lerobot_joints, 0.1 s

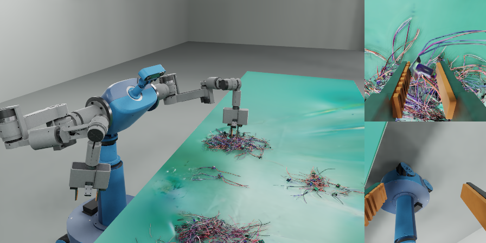R joints 59 14 -108 -73 -115 -100, 393 -489 145, -30 0 -95, -67 -72 20, 68. L joints -58 41 -82 -99 97 38, 589 420 133, 3 -6 -100, -95 -32 -1, 23. Base. Camera 1279 -1188 840, -51 79 -34, 84 54 0
{"right_j1.pos": 58.7, "right_j2.pos": 13.7, "right_j3.pos": -108.3, "right_j4.pos": -72.7, "right_j5.pos": -115.1, "right_j6.pos": -99.8, "right_grip.pos": 100, "left_j1.pos": -58.3, "left_j2.pos": 41.0, "left_j3.pos": -81.6, "left_j4.pos": -98.7, "left_j5.pos": 97.4, "left_j6.pos": 38.1, "left_grip.pos": 33, "forward.pos": 0.0, "left.pos": 0.0, "turn_left.pos": 0.0}

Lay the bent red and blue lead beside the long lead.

{"right_j1.pos": 58.7, "right_j2.pos": 13.7, "right_j3.pos": -108.3, "right_j4.pos": -72.7, "right_j5.pos": -115.1, "right_j6.pos": -99.8, "right_grip.pos": 100, "left_j1.pos": -56.0, "left_j2.pos": 51.0, "left_j3.pos": -71.9, "left_j4.pos": -102.2, "left_j5.pos": 97.0, "left_j6.pos": 41.6, "left_grip.pos": 23, "forward.pos": 0.0, "left.pos": 0.0, "turn_left.pos": 0.0}
